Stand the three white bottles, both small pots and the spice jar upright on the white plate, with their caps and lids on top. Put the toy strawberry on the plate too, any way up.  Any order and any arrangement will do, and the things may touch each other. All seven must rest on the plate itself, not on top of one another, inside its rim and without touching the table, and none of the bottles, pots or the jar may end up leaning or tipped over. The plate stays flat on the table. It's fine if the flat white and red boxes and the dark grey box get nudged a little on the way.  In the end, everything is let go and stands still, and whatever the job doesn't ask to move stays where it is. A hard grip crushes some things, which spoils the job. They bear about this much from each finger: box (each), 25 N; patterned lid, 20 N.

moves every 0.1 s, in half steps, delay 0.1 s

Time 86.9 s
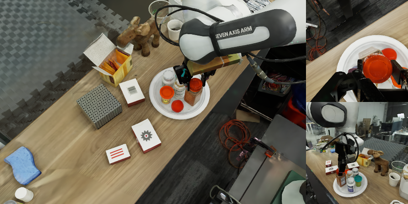C561 R537694371508597479405500469045e603567311

R495544508
R496540506
R496530506
R498520504
R498512504
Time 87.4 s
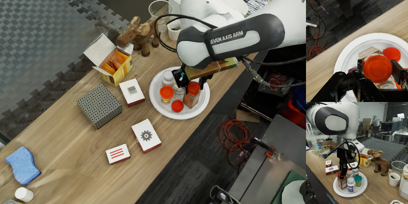C561 R537700372508597479405501469045e601569314

R498508504
R498508504
R498508504
R500508502
R500508498
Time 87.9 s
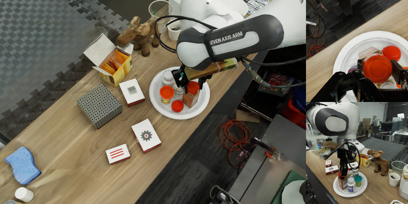C561 R536700373507598480405500469045e601569314

R502506496
hold
hold
hold
R502496502
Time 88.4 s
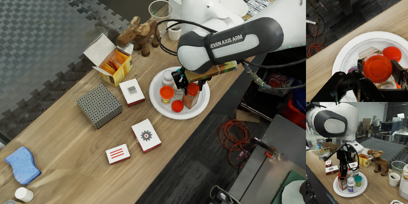C561 R536702372507598480405500468045e601569314

hold
hold
hold
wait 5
R500498500500500500517
R500498500500500500517
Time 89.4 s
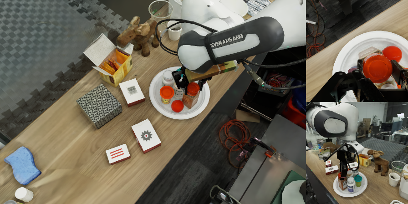C561 R536701372507598480405500468045e601569314

R500498500500500500517
R500500500500500500512
hold
hold
hold
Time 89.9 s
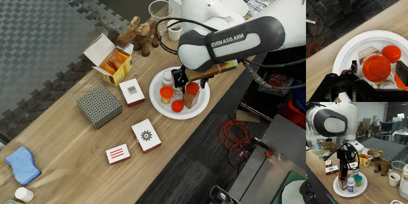C561 R536701372506598481405500468061e601569314

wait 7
R500492500
R500484500
R500460500
R500436500
R500412500
R500398500
R500408500
R500424498
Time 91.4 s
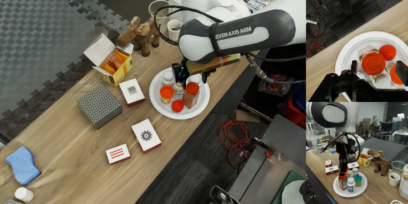C561 R536691373507598481405500468061e604567310

R500452498
R500472496
R500486498
R498490498
R498490498
